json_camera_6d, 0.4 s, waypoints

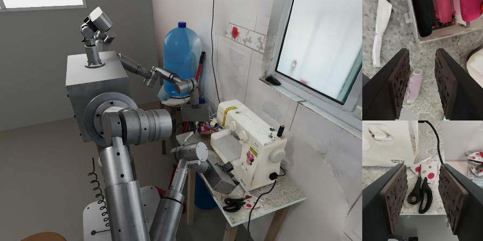R 192 223 815, 68 41 61, 38 52 -76, 28. L 92 58 1245, 12 82 56, 97 2 -24, 22. Camera 821, 0 -83 -56
{"right": {"position": [0.192, 0.223, 0.815], "rotation": [0.632, -0.749, -0.201, 0.377, 0.524, -0.764], "gripper": 0.028}, "left": {"position": [0.092, 0.058, 1.245], "rotation": [0.206, -0.575, 0.791, 0.971, 0.024, -0.236], "gripper": 0.022}}

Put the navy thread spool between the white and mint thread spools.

{"right": {"position": [0.192, 0.223, 0.816], "rotation": [0.633, -0.748, -0.200, 0.378, 0.524, -0.763], "gripper": 0.027}, "left": {"position": [0.116, -0.049, 1.361], "rotation": [-0.066, -0.564, 0.823, 0.996, -0.084, 0.022], "gripper": 0.022}}
